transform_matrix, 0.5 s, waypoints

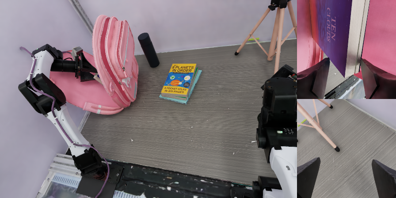R 290 -375 192, 81 -54 -23, -59 -74 -33, 86. L 397 405 205, 44 -66 -61, 11 -64 76, 49. Camera -114 -197 702, 53 41 -74, 24 -91 -33
right matrix: -0.009 -0.587 0.810 0.290 -0.397 -0.741 -0.541 -0.375 0.918 -0.326 -0.227 0.192; gripper: 0.086
left matrix: 0.890 0.109 0.444 0.397 0.405 -0.635 -0.657 0.405 0.210 0.765 -0.609 0.205; gripper: 0.049

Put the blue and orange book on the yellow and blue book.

right matrix: -0.009 -0.587 0.810 0.290 -0.397 -0.741 -0.542 -0.375 0.918 -0.327 -0.226 0.192
left matrix: 0.869 0.024 0.494 0.410 0.375 -0.681 -0.628 0.416 0.322 0.732 -0.601 0.216
